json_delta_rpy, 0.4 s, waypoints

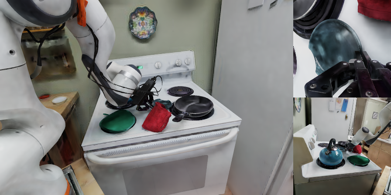R 546 151 25, 58 -16 -80, -81 0 -59, 8. Camera 73 -405 443, 56 71 -43, 76 -65 -9

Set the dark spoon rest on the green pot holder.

{"arm": {"position": {"x": -4.7, "y": -0.7, "z": -3.9}, "rotation": {"roll": -0.1, "pitch": 0.7, "yaw": 0.0}, "grip": 0.26}}
